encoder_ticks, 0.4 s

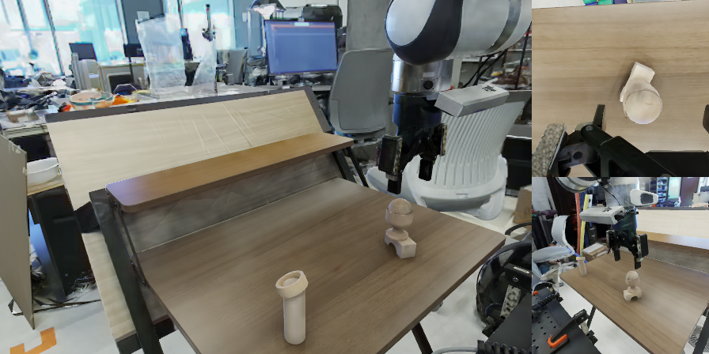R joints -4 20 -7 -127 2 147 -13, 539 -115 140, -2 -1 -100, 0 100 -1, 89. Camera 215 413 389, 77 -52 -36, -57 -82 -4
1998,2280,1964,609,2068,3718,1899,89

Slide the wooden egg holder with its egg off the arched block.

1992,2285,1968,619,2083,3718,1878,89
